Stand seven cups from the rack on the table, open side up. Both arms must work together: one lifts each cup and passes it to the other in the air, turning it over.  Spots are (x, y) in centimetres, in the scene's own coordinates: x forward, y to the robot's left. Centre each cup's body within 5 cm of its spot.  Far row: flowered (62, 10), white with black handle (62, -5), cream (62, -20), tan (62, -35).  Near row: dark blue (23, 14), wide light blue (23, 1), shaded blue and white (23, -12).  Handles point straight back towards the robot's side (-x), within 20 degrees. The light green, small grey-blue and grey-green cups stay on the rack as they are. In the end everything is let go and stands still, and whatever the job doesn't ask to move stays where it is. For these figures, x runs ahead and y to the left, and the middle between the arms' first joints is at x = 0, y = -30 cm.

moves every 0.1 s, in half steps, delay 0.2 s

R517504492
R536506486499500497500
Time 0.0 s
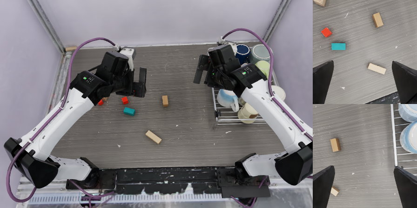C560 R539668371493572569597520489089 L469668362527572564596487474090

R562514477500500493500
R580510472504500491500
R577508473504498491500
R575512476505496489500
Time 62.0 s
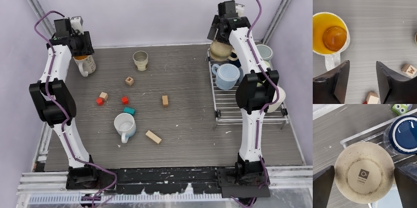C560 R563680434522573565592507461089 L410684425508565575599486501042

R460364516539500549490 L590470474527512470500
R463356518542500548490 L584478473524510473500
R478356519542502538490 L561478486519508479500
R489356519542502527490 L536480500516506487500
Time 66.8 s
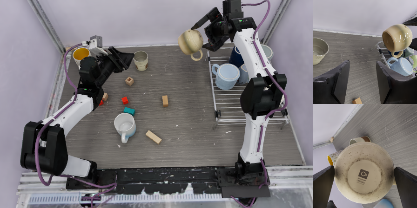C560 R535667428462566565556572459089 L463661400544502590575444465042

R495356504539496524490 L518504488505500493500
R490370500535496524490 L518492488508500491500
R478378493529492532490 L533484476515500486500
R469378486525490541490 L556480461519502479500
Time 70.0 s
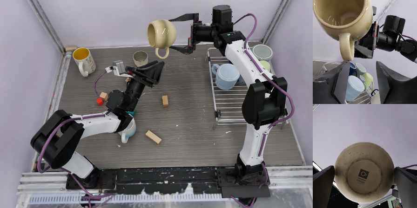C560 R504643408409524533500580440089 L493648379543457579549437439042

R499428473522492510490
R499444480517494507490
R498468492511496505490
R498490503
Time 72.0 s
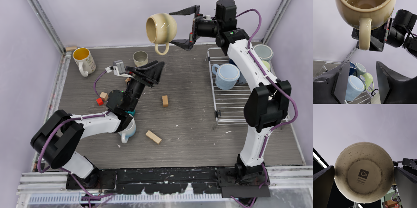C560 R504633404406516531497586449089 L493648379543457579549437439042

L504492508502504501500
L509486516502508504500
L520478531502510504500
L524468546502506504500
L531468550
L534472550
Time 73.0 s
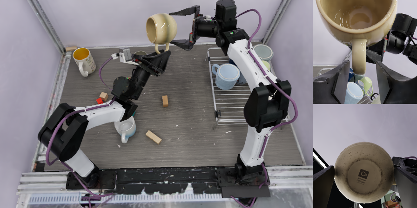C560 R504633404406516531498586449089 L500642387547457577548440436042

L503492517
L501492513
L500490510499500497460
L499488509499500497460
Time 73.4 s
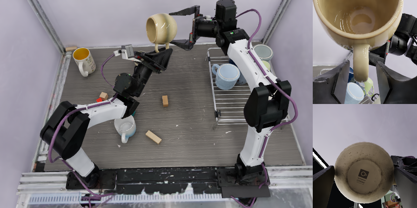C560 R504633404406516531498586449089 L501643389548458577549440437042

L499488509501500496473
L500486507502500497484
L498486506502500497484
R498502496 L498486503502500497484
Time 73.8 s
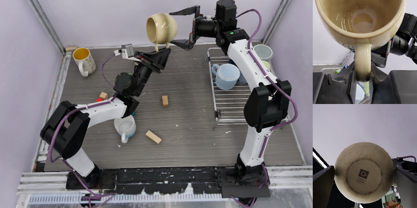C560 R505633405407516532497585448089 L501643390548458577548439437017

R496500495501498498514 L496486502
R495500494 L494488501
R495500494 L496488499
R496500492 L496488499
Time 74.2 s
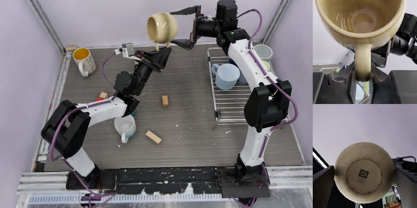C560 R505633405407516533496585448089 L502643390549459577548439437017

R496500492 L496488499
R496500492 L496488499
R514508500 L482488495
R535516509 L467490492
R559532509504494491500 L463512501498496503490
R581548509504492483500 L462532510494492508490
R583554506504492481500 L461540515492488509490
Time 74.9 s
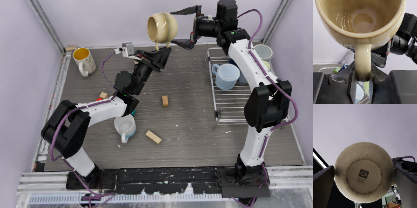C560 R506634405407517533498586449090 L501643390551459576547439436017

R591562504504496473500 L473550518490488515490
R593570495504498466500 L492562516485490521490
R584566490505498465500 L502566516485492526490
R592570483504498462500 L506576523481488531490
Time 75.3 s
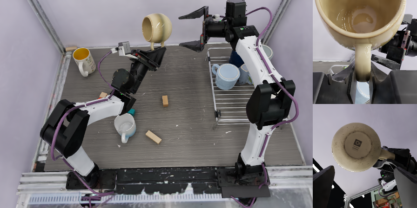C560 R516639404407525528510588454090 L496649395547467582554437444017

R595574478501498460500 L509576530482488534490
R594572479500498461500 L509564530483488532490
R601574479500500457500 L510558531486488531490
R603576476500500454500 L511554530486488531490
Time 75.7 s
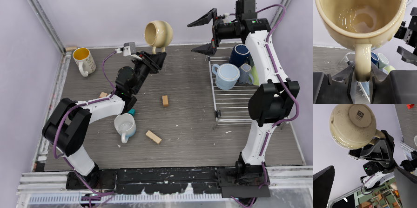C560 R526644401411537526525589461090 L497662400546484588565439455017

R599572476499502456500 L511548530489488531490
R603572473500502454500 L511554530486488531490
R607572471500500454500 L514556529485490533490
R603564473500500457500 L515550525487490530490
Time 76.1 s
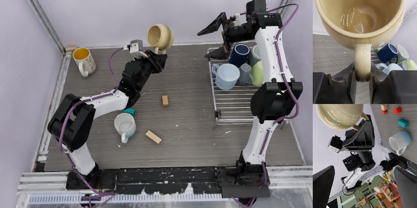C560 R537650397418551526541585466090 L497671407541500591576445466017

R608562472502500455500 L517552524486492531490
R610564471501500452500 L519556525486490531490
R605560470502500455500 L517548524487492530490
R609556468503500453500 L516550526486490531490
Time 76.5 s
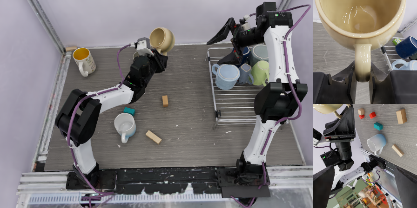C560 R548657393427563527557577472090 L498681412535515592585453476017

R612552463503500453500 L514554526483490532490
R607548457502500455500 L515546525484490530490
R610544452503500453500 L514552526483490532490
R611540450504498452500 L512558525482490534490
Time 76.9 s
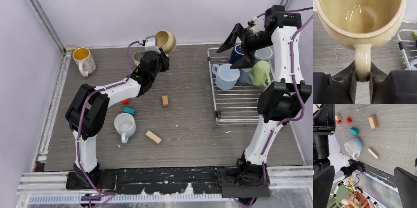C560 R560663391439574528571567477090 L500689418527529592592463485017

R606538454503500456500 L513554523483492532490
R611540455504500455500 L511558522482490534490
R614542454503500453500 L510560521481490535490
R610540459504500455500 L508552520482490534490
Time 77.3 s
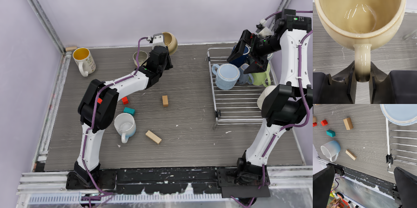C560 R571668386451582530582555483090 L501699424518541589596474493017

R614538461508500452500 L506558516482490534490
R618538462508500452500 L502564511481490535490
R611536465507500454500 L500562507481490535490
R617534466508500452500 L498558499484492530490
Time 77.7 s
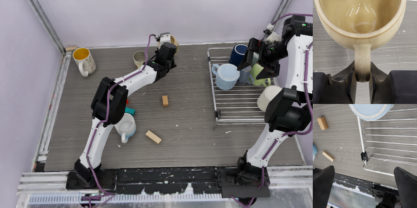C560 R582673381465588531591540488090 L503707430507551586599486500017

R619536465509500451500 L495552489488494525490
R613536466508500452500 L495540487491496520490
R609534468509502455500 L498516489497496515490
R600530474508502460500 L503498492502498511490
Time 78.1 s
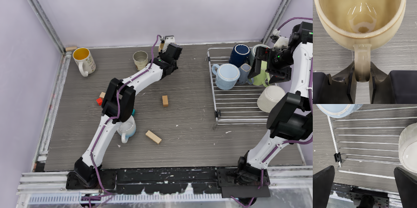C560 R594678377480591535597524493090 L503718431499559581600496504017

R592530475506504466500 L503488492503498509490
R583528477504504469500 L505482493506498509490
R574522480504506473500 L506484495507498507490
R561522481500506478500 L506488492505500506490
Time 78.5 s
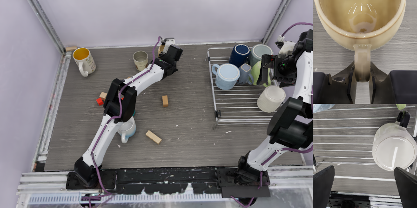C560 R603682375491591539599511498090 L502719431498560580600498505017

R553520483500508483500 L506490492504500505490
R547522481498510484500 L503492495
R542524480499512487500 L498494499
R542524480499512487500 L493494503
